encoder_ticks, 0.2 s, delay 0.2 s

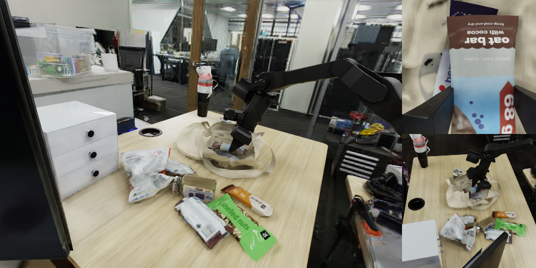R joints -25 141 121 -55 -15 -32, 503 -188 38, 33 14 -93, 17 -98 -8, 46. Camera 348 433 343, 38 -84 -39, -89 -45 10
1760,3653,3428,1418,1874,1680,46

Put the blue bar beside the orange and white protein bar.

1778,3557,3487,1300,1912,1693,40
